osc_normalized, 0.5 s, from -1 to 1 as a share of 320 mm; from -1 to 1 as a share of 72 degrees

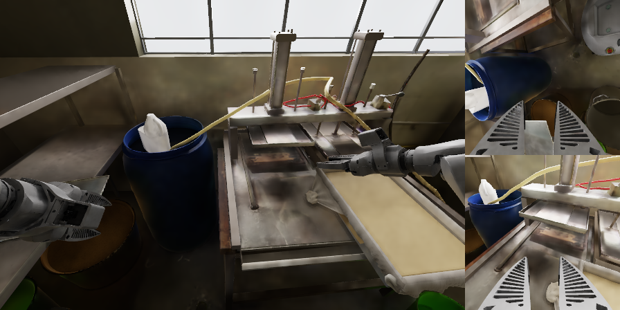R 608 -332 273, 71 41 -58, 50 -87 1, 58. L 340 357 310, 51 7 -86, -86 13 -50, 59. Base. Camera 53 25 712, 81 0 -59, 0 -100 0

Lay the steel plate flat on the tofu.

[0.000, 0.000, 0.000, 0.000, 0.000, 0.000, -0.01, 0.000, 0.000, 0.000, 0.000, 0.000, 0.000, 0.00, -0.028, 0.058, 0.040]
